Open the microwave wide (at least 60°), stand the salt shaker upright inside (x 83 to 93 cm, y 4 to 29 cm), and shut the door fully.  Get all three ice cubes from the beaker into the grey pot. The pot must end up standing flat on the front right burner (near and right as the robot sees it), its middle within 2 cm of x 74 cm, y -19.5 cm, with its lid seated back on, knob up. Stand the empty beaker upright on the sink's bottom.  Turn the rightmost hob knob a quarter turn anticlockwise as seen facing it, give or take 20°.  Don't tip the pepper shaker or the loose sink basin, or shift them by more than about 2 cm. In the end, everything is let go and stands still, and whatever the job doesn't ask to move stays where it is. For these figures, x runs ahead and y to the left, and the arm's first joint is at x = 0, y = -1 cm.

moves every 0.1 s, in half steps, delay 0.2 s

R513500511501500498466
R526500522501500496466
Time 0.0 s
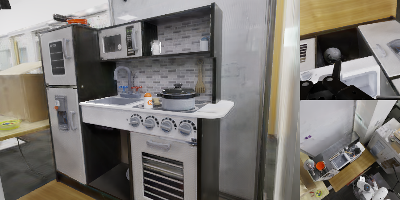C510 R398458390500595531425479562089e360399255

R559500548505500491468
R587500569507498488478
R619500593506496483487
R638498611505496481500
R650496624506496479500
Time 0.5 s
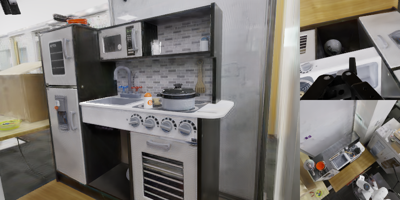C510 R407458396505593536424480562055e362396261

R654498630506494479500
R655498635508494479500
R655498635508494479500
R655496635508494479500
R655496635508494479500
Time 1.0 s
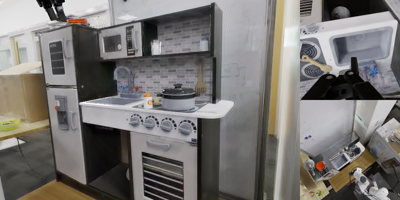C510 R432458416518589542422487561055e372387281

R654496636508494478500
R654496636508494478500
R654496636508494478500
R656496637510494478500
R648506636510496480500
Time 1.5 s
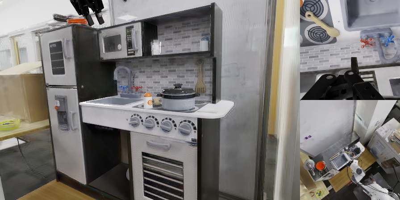C510 R458458437529583547419494559055e387386303

R639520631508496484500
R615540620507498488500
R598554609507500492500
R573552589506500496500
R554544572
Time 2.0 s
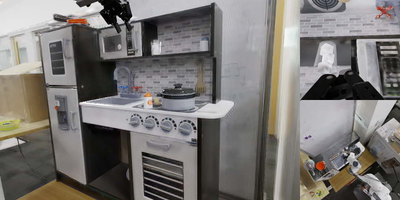C510 R480463456535578551418500557055e403391321

R534522551
R522502534
R515492523
R511488517
R510490512
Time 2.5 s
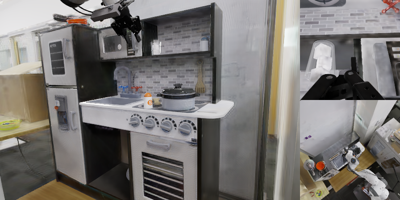C510 R486470463535578552417499556055e410397329

R511492511
R509496510
R506498507
R502500505
hold
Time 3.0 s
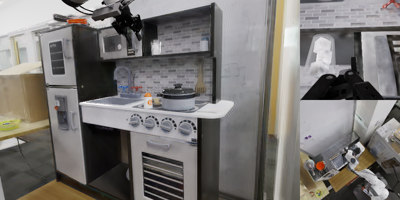C510 R487468464536577553418500557055e411397330

hold
hold
hold
hold
R498498499498500499460
R496498500498500499460
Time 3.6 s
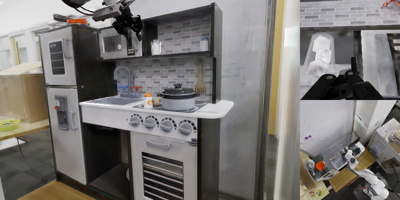C510 R487469465536577553418500557055e411397330

R496498500500500500460
R496500500500500500460
R498500499500500500466
R499500497500500500476
R497500486498506499482
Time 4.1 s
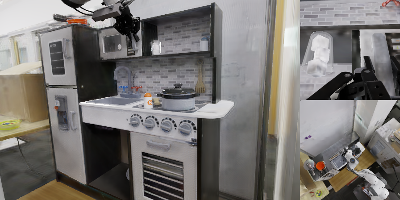C510 R486468466536577553418500557019e410397330

R488500476498512499482
R467500458500524500482
R448500438499534502490
R420500417499546502490
R397500404499554504490
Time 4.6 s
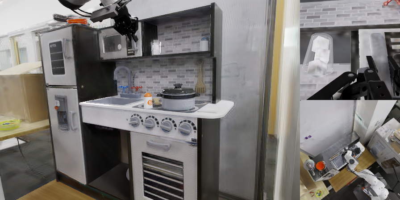C510 R485468464542576550423501563019e407396329

R379500401500558506490
R367500405500560506490
R358500417500560504490
R355500427500560504490
R353500441501558503490
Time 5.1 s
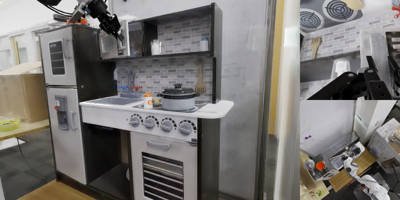C510 R468468451557576531450501587019e397390322

R353500454501556503490
R354500467501556503490
R356500478499556502490
R362500491499556502490
R368500500497558503490
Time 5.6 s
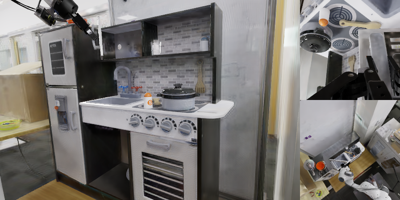C510 R443468443564576510486499599019e389389321

R382502507496554505490
R393502511495552507490
R417502512495540507490
R434502510495532509490
R458502504495522509490
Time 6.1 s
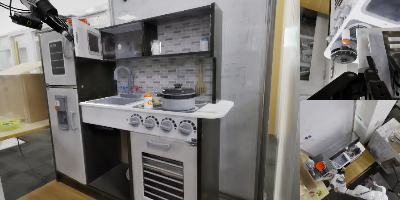C510 R422468445566575491516497599019e385394331

R475502499495514509490
R484502496495508509490
R489502494495506507490
R491502495495504507490
R491502495495504507490
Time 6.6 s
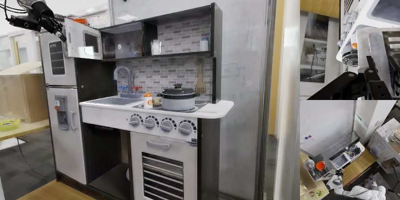C510 R418468446564575486524498597019e384397337

R491502495495504507490
R494502493496502505490
R496502494
R498502493
R498502493
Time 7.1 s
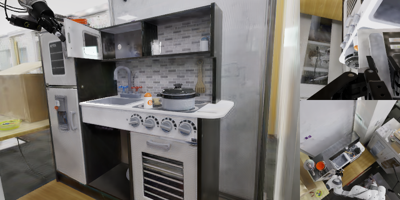C510 R417468446562577484526499597019e384398338

R498502493
R498502493
R498502493
R498502493
R496502492
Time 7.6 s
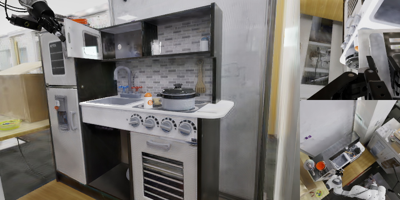C510 R417468446562577484526499597019e384398338

R496502494
R496502494
R496502494
R496502494497500501540
R496500494497500501540
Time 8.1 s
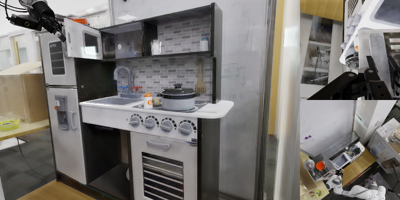C510 R417468446562577484526500597019e384398338

R496502494497500501540
R497498503503500499540
R487492506505498504534
R475488504507498509525
R449476500509496521516
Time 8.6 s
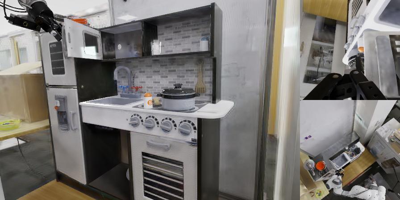C510 R416469444561577482526503597054e384397338

R427466496513492528507
R432464483514488531500
R447468470514484531500
R484488434511478528500
R515504403510472525500
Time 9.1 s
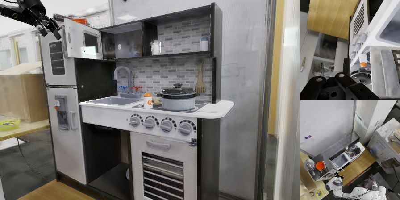C510 R404465442548587486522504598071e384394331

R550526384511468517500
R574540372512464509500
R604558383510464495500
R621572398512462485500
R635582418511464476500
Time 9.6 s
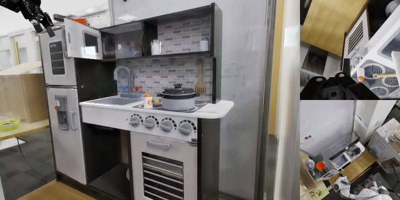C510 R410468426540592496503503600071e384387312

R643586432510462472500
R643586442511464470500
R642584451511464470500
R641586465510466472500
R638590479510470474500
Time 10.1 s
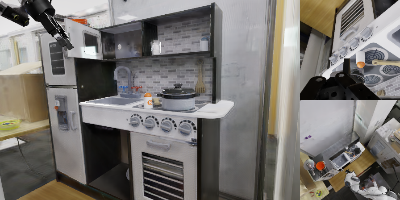C510 R438484414554584508483501599071e385385300

R636598502510476478500
R635608522511482483500
R633620543511486487500
R638626560511488489500
R627622571509490493500
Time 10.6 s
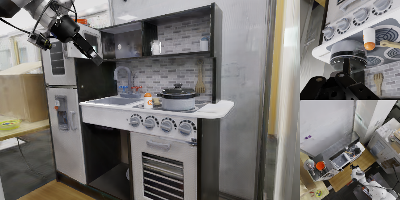C510 R466499409566573519470503595071e392387307

R618620574508492495500
R586602566508494501500
R562584557507494503500
R533556544507494505500
R513532533507494505500
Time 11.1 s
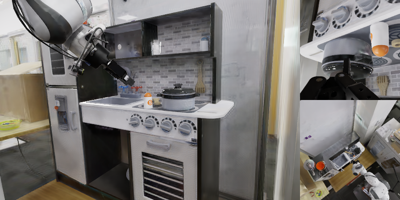C510 R487516416570568521468504595071e406394325

R502518522507494505500
R496512516507494505500
R493510512504494506500
R492512510504494506500
R495512507503496503500
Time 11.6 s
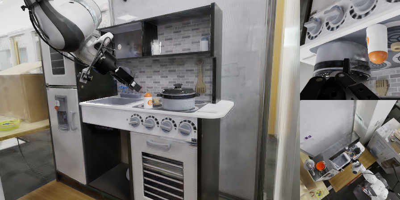C510 R489519419570568522468502595071e409397330

R498510506
R499508504
R499502504
hold
hold
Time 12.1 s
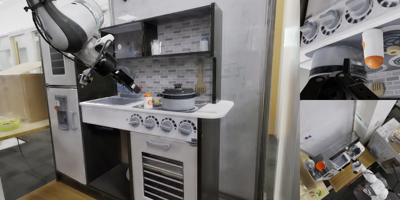C510 R489521420569569525466501594071e410398331

hold
hold
hold
hold
R512512502
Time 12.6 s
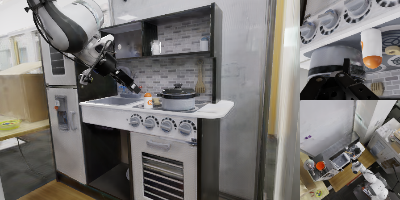C510 R489520420569568525466501594071e411399332

R525524507
R544544514
R558562522
R559566526
R554562527
R539544521
R523526517
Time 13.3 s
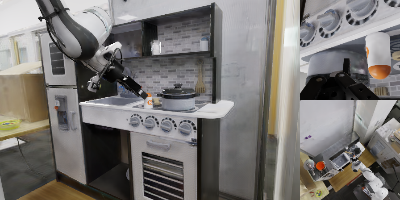C510 R497528422570568524466502594071e415403337

R513510511
R505502508
R503500503
hold
hold
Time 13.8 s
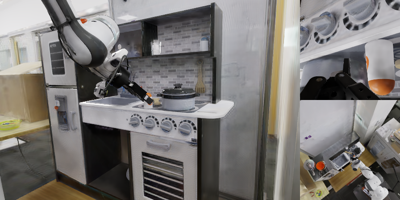C510 R499531424569568524466501594071e418407340

hold
hold
R499502504
R499502504
hold
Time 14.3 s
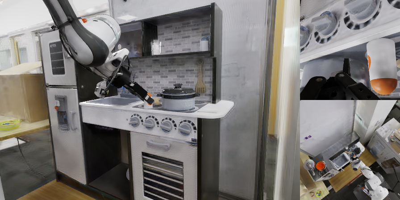C510 R500531424569568524466501594071e418407340

hold
hold
hold
R500498500500500500460
R500498500500500500460
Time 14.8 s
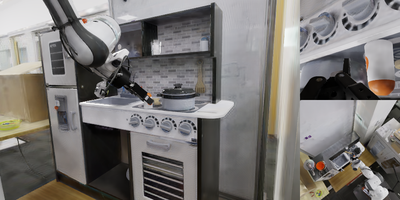C510 R500531424569568525466500594071e418407340

R500498500500500500460
R498498499500500500460
R498500499500500500460
R498500499500500500460
R499500497500500500469
